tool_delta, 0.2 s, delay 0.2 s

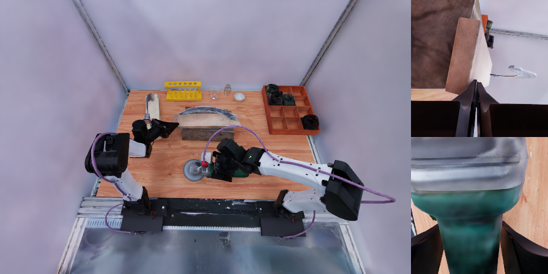R 56 764 268, -55 83 11, 8 -9 99, 63. L -167 733 509, 59 20 78, 12 -98 16, 0. Camera 857, -1 86 51, 100 2 0

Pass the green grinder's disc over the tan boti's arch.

R487480521513497501458 L495471498512499494500
